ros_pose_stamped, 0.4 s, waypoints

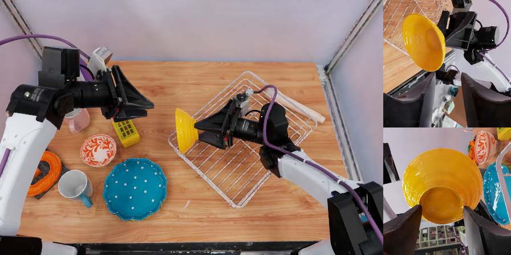R 332 -27 230, 34 93 -13, -5 -12 -99, 56. L 334 112 339, 38 -79 -49, 5 -51 86, 33. Camera -14 13 891, 47 -2 -88, 0 -100 2
right_pose: {position: {x: 0.3321, y: -0.0268, z: 0.2297}, orientation: {x: -0.741, y: 0.132, z: -0.115, w: 0.648}}
right_gripper: {position: 0.0560}
left_pose: {position: {x: 0.3343, y: 0.1118, z: 0.3388}, orientation: {x: 0.855, y: 0.117, z: 0.155, w: 0.481}}
left_gripper: {position: 0.0332}

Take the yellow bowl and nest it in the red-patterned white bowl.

right_pose: {position: {x: 0.3287, y: -0.0212, z: 0.2700}, orientation: {x: -0.695, y: 0.137, z: -0.131, w: 0.693}}
right_gripper: {position: 0.0166}
left_pose: {position: {x: 0.3281, y: 0.1034, z: 0.3651}, orientation: {x: 0.831, y: 0.108, z: 0.161, w: 0.522}}
left_gripper: {position: 0.0345}
